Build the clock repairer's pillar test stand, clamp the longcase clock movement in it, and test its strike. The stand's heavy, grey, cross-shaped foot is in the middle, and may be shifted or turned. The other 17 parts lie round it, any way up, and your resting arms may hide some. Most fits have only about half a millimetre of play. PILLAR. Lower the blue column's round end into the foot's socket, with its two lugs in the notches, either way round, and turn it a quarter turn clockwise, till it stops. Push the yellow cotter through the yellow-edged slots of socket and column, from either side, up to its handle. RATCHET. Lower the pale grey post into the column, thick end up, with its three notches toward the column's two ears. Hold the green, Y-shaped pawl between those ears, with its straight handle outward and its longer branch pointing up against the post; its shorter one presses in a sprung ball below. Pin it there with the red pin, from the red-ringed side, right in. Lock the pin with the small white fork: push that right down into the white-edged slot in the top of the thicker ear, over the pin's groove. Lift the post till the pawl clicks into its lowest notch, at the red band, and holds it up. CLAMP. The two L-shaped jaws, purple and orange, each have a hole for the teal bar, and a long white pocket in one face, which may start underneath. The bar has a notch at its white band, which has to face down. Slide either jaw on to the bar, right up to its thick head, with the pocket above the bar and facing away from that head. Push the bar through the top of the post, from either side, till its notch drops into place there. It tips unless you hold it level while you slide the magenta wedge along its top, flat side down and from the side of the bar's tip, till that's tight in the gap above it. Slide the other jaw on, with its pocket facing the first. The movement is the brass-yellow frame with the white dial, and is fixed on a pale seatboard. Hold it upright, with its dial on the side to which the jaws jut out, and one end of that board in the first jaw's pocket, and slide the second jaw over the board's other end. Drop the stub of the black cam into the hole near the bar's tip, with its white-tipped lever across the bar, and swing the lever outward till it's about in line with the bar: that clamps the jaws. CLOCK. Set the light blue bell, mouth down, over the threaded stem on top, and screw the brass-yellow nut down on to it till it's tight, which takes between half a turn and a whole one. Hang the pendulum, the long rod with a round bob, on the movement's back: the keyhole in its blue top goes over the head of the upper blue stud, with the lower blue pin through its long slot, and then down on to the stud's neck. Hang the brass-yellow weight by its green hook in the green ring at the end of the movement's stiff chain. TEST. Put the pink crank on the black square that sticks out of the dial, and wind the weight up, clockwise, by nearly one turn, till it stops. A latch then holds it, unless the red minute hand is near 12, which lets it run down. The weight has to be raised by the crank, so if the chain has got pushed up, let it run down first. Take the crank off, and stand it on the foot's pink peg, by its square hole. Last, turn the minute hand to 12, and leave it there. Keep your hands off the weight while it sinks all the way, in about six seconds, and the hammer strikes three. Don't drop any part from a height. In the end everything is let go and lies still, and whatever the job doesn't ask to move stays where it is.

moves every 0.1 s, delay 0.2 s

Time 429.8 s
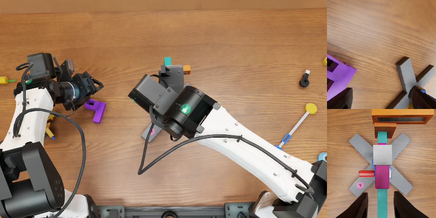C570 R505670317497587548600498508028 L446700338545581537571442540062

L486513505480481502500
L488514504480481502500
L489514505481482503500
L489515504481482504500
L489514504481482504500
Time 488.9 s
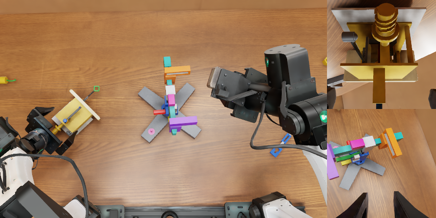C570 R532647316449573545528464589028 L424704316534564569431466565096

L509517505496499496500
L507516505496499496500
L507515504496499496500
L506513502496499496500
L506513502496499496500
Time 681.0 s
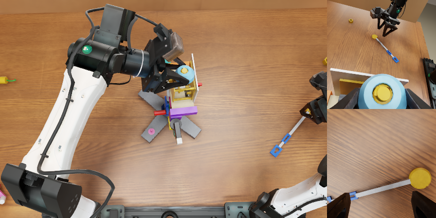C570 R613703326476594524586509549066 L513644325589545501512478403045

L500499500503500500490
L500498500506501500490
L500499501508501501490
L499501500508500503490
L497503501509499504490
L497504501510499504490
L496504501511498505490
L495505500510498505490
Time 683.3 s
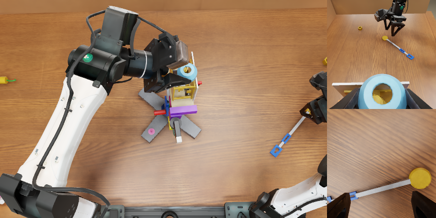C570 R613703326476594524586509549066 L514643325588546509508504400045

L491515509499495505490
L492514508499495504490
L493513506499496504490
L495513504498497504490
L496512505498497504490
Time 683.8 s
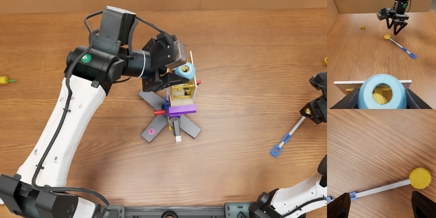C570 R613703326476594524586509549066 L513643326588547511509506401045

L497512505498497504490
L497511505498497504490
L498511505498497503490
L498511505498498503490
L498511504498498503490
L498511504498498503490
L498511505498498503490
L498511505498498503490
L498511505498498503490
L498511505498498503490
L499504501497498503490
L501498497496499502490
L501497498499498503490
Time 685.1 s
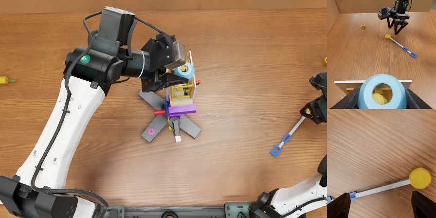C570 R613703326476594524586509549066 L513643326588547511510506401045

L502496501504498504490
L502497502507499504490
L501497503510499505490
L502497501511499505490
L503497501512500505490
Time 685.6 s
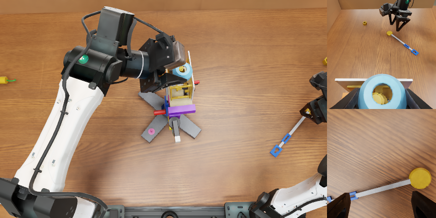C570 R613703326476594524586509549066 L511643326586550514512507401045

L503497500512500505490
L503497499512501505490
L503497498510501504490
L504498498508502503490
L504498498505502501490
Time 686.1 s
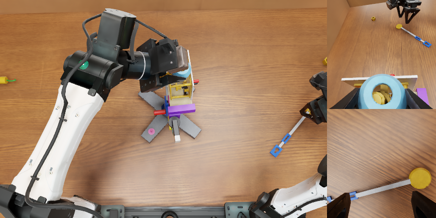C570 R613703326476594524586509549066 L511643328581554523513521403045

L504498498503502500490
L503498498
L503499498
L503499498
L504498497
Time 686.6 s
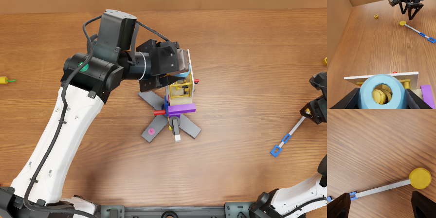C570 R613703326476594524586509549066 L510643328580554525512526404045

L504499497
L504498497
L505499497
L504498497
L503499498
L503499498
L503499498
L502499498
L501499499
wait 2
L500498499
L500496499499500499490
L500495500
L499495500498500499490
L499495501
L500494502
L500495503
L499495504
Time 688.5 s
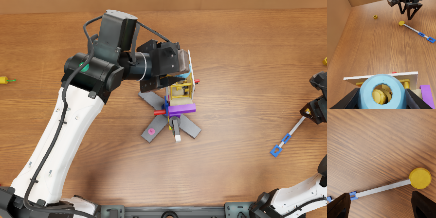C570 R613703326476594524586509549066 L511643328580554524511526404045

L499496504
L500496504
L500496503
L500496503
L500496503
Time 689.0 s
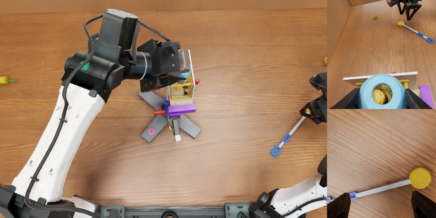C570 R613703326476594524586509549066 L511643328580555523511525404045

L499496503
L499496502
L499496501
L499496501
L499496501
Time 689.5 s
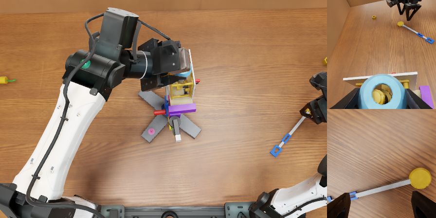C570 R613703326476594524586509549066 L511643328581555523511525404045

L499496501
L499496500
L500496500
L501496499
L501497499
L501497499
L501497499
L501497499
L502497500
L502498500501501501490
L502499500
L502501500
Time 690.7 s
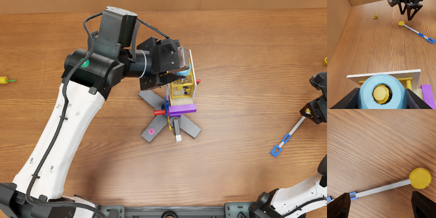C570 R613703326476594524586509549066 L511643329581554524511525404045

L502505500
L502506500501501501490
L502505500
L501505500
L501506500
L501506500
L500506500
L500506500
L500504500
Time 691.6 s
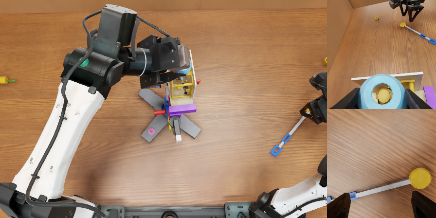C570 R613703326476594524586509549066 L511642330581554524511527404045

L500503500
L500502500
hold
hold
hold
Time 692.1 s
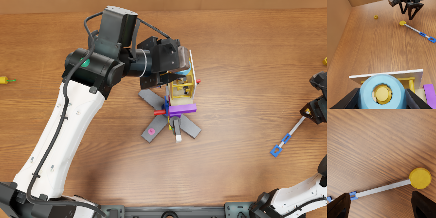C570 R613703326476594524586509549066 L511643330580555524511526404045

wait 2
L500500500
hold
L500501501
L499501502
L499502502
L498502503
L498503503
L498504503
L498505503
L499506502
L499506502
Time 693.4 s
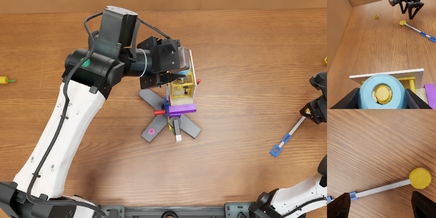C570 R613703326476594524586509549066 L511644330580555524510527404045

L499506502
L498506501
L497506501
L497506501
L497506501
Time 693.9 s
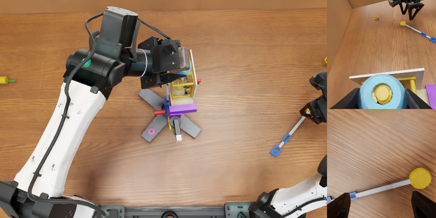C570 R613703326476594524586509549066 L511644330581554524510528405045

L497506501
L497506502
L497506502
L497506502498498502490
L497505502
L497505502
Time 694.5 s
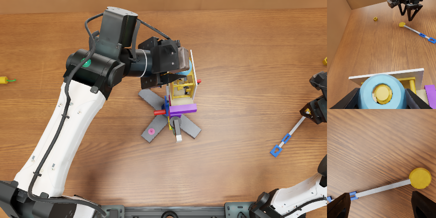C570 R613703326476594524586509549066 L511644330582553523509528404045

L498505502
L499504502
L499504502
L499503502
L499503502
L499503502
L499503502
L499503502
L499503502
L499503502
L499503502
L500504501
L500505500498499502490
L500506500497499502490
L501507500497499502490
L501507500496499501490
L500508500495498500490
L500508500494499500490
L500508500493499499490
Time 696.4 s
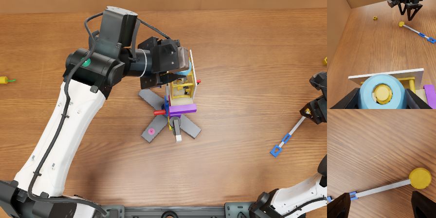C570 R613703326476594524586509549066 L511644330581554523510527404045

L500508500493499499490
L501508500493499499490
L501508500493499499490
L500508500493500499490
L500508500493500499490
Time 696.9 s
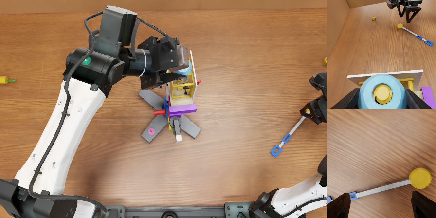C570 R613703326476594524586509549066 L511644330582553521511522403045

L501508500493500499490
L501508500493499499490
L500508500492499499490
L500508500492499499490
L500508500492500499490
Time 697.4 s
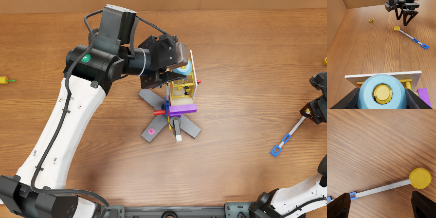C570 R613703326476594524586509549066 L511644330583552518511517402045

L501508500492500499490
L501508500492500498490
L501504501494499497490
L501504501494499498490
L501504500494500498490
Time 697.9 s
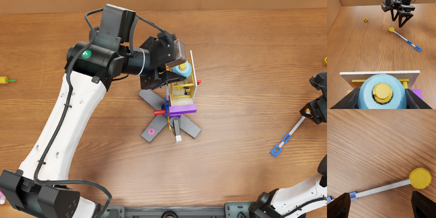C570 R613703326476594524586509549066 L511646329585551513511507401045

L503501498494500496490
L503501498494500497490
L503501497495500497490
L503501498495501497490
L503502498496501498490
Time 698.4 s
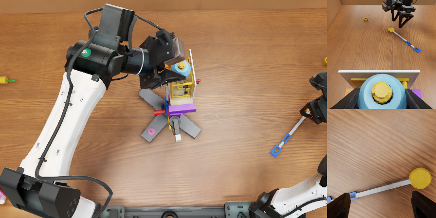C570 R613703326476594524586509549066 L511646330585551513512504401045

L503501498496501498490
L503501498496500498490
L502502498497500499490
L502502498497500499490
L502502498497500499490
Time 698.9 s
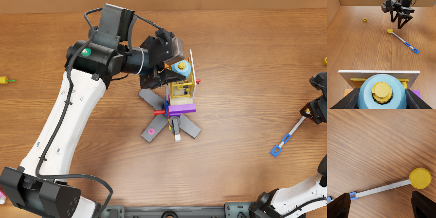C570 R613703326476594524586509549066 L511646330586550512512503401045

L502502498497500499490
L502502498
L502502498
L502502498
L502502499497501499490
L501503499496502499490
L501506500497502499490
L502509500
L502509499
L501509499
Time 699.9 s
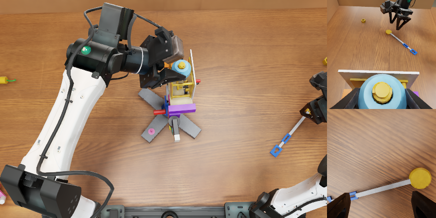C570 R613703326476594524586509549066 L511646330586550510511500401045

L501509499
L501509499
L501509499
L501509499
L501509499
L501509499
L501509499
L501509499
L501509499
L501509499
L501509499
L501505499
L501501499498502502490
L501502499499503502490
L502504501500503502490
L501506501500502503490
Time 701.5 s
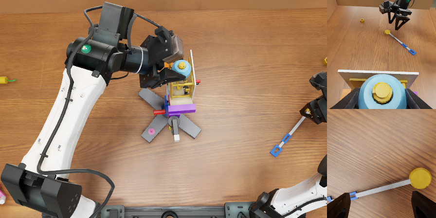C570 R613703326476594524586509549066 L511646329586550509511499401045

L501508501499502503490
L501510501499501503490
L501511501498501503490
L501513501496500503490
L500515501495500503490
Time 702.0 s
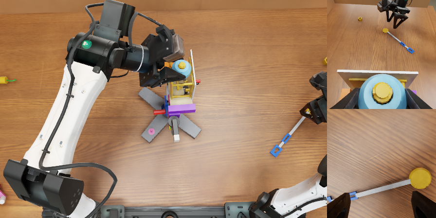C570 R613703326476594524586509549066 L511646329586551507509498400045

L501514502496500501490
L501514502497500500490
L501514502498500500490
L501514501499500500490
L501514499497500503490
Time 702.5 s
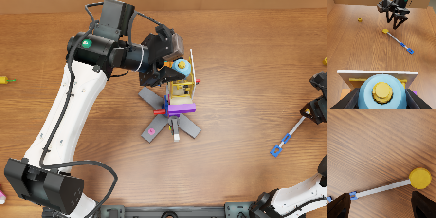C570 R613703326476594524586509549066 L511646330586550507509498400045

L500514498496500505490
L500514498496499505490
L501514501497499505490
L501514501497499504490
L500514502497499504490
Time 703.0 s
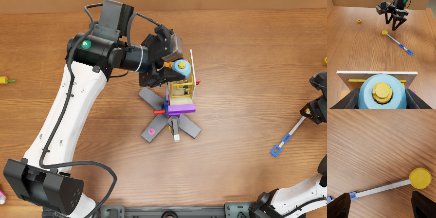C570 R613703326476594524586509549066 L511646329587549506508498400045

L500514502497499504490
L501514501497499504490
L501514501497499504490
L501514501497499504490
L501514501497499504490
L501514501497499504490
L501514501497499504490
L501514501497499504490
L501514501497499504490
L501507501500499503490
L502500500503500502490
L502501500504500502490
L502502501505500502490
L502505501504499503490
L502508500503499504490
L501509499500499505490
L501509498499500505490
L502509498498500504490
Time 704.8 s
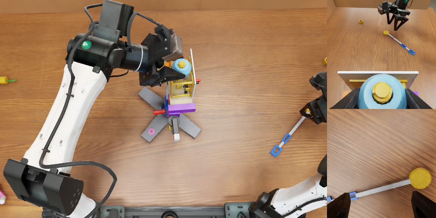C570 R613703326476594524586509549066 L511646330587549507508500400045

L502510500497500504490
L503511501497500503490
L503513501496500502490
L503512501497499501490
L502512501497499500490
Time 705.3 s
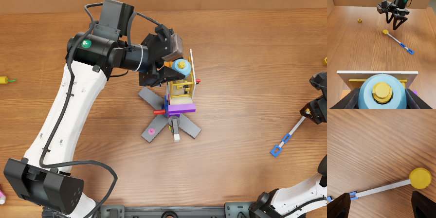C570 R613703326476594524586509549066 L511646330587550506508499400045

L502512500497499499490
L502512499497499499490
L502511498497499499490
L502511498498499499490
L501511498
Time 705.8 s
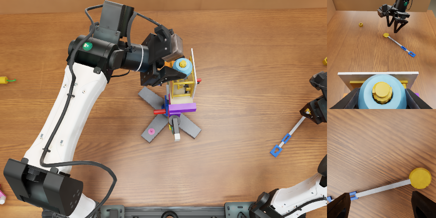C570 R613703326476594524586509549066 L512646331588546507508501400045

L500511498498499501490
L500511498497499503490
L500511498497499505490
L500511498496499506490
L500511499497499507490
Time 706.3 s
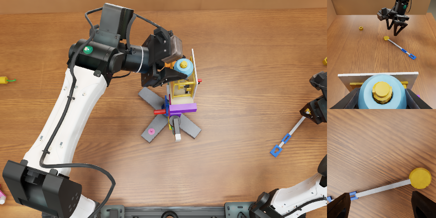C570 R613703326476594524586509549066 L512646330590544507507502400045

L501512501498499506490
L501512502499499505490
L501512502499499505490
L501512502499499505490
L501512502499499505490
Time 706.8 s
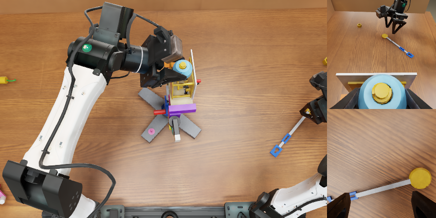C570 R613703326476594524586509549066 L512646329589546506507499400045

L501512502499499505490
L501512502499499505490
L501512502499499504490
L501512502499499504490
L501512502499499504490
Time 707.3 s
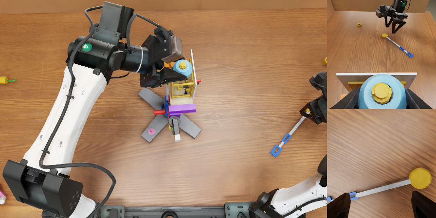C570 R613703326476594524586509549066 L512646329588546506507499400045

L501512502499499504490
L501512502499499504490
L501512502499499504490
L501506501499497503490
L501499501500495502490
L500500501499492504490
L500501500498490505490
L500502500499493505490
L499502500499497504490
L499502500500501503490
L500501502501505503490
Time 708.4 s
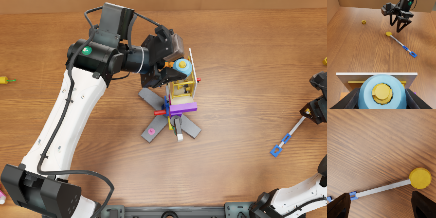C570 R613703326476594524586509549066 L512646330587548510513498401045

L501502502502508502490
L502502503503510500490
L501503502504511500490
L501503502504511500490
L501504502504511500490
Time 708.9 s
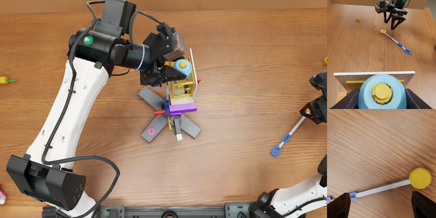C570 R613703326476594524586509549066 L512646330586550503506495400045

L502504501505511499490
L502505502505509499490
L502506502505508500490
L502506501504502501490
L503507501504496501490
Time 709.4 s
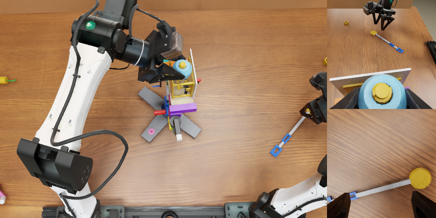C570 R613703326476594524586509549066 L512646329587549493494496400045

L502508500502492502490
L500508497498488504490
L499508498496486505490
L499509498495486506490
L500509498495489506490
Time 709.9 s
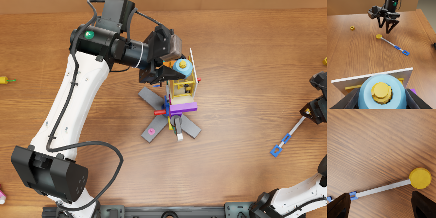C570 R613703326476594524586509549066 L512646330589545499498502400045

L500509499496492505490
L500509499496494505490
L500508499497496505490
L501508499497496505490
L501508499498497504490
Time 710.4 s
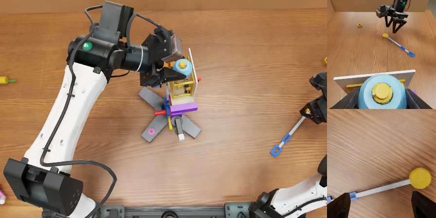C570 R613703326476594524586509549066 L512646330588546506506501400045

L500509499498497505490
L500509499498497505490
L500508499498497504490
L501508499498497505490
L500508499498497505490
L500508499498497505490
L501508499498497504490
L500504500498495503490
L499500500499494502490
L499500500498491502490
L499501499498489503490
L499501499497488504490
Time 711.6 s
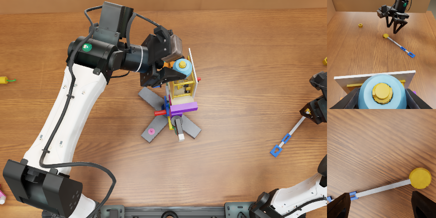C570 R613703326476594524586509549066 L512646330588546508508500400045

L499501499496487505490
L499502499496490504490
L499503499497492504490
L498503500498498503490
L497503500499502502490
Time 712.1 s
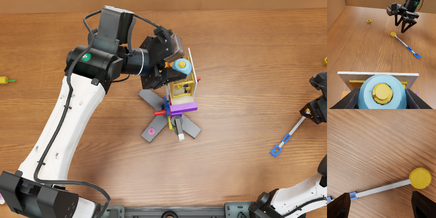C570 R613703326476594524586509549066 L511646330586548515518499402045

L499502501501506502490
L500502501502509501490
L500503501502511500490
L501503501503512499490
L502504501503512499490
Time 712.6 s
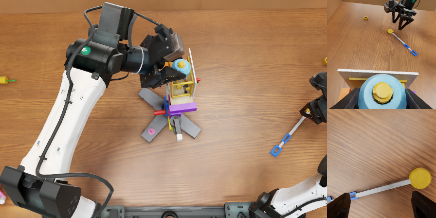C570 R613703326476594524586509549066 L511646330585551511515496401045

L502505501504512499490
L503506500504511499490
L504507500504511499490
L505507499503504500490
L505508501503497501490
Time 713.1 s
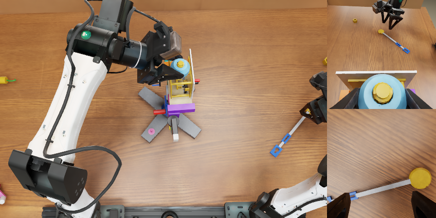C570 R613703326476594524586509549066 L511646330587549500502496400045

L503509500501492502490
L501509498498488504490
L500509498496486505490
L500510498495485505490
L500510498495488505490
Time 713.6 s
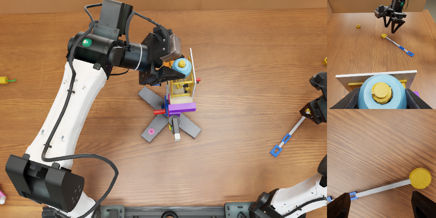C570 R613703326476594524586509549066 L512646330589546505505502400045

L499510499495491505490
L500509500495494504490
L500510500496496504490
L500510499497496504490
L500509499497496504490
